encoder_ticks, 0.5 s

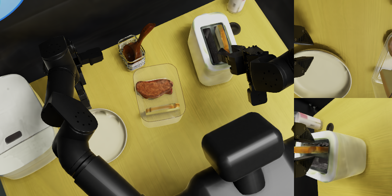R joints 14 -159 -5 -157 5 30 33, 390 -246 204, 59 -18 -79, 21 98 -7, 30. L joints 81 157 46 -51 40 14 -87, 483 252 66, -42 4 -91, -90 8 42, 26. Camera 27 241 1360, 28 -14 -95, -45 -89 0
2207,240,1995,266,2107,2384,2421,30,2965,3838,2568,1463,2507,2204,1057,26

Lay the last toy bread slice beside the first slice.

2276,251,1999,300,2139,2414,2428,24,2965,3838,2568,1463,2507,2204,1057,26
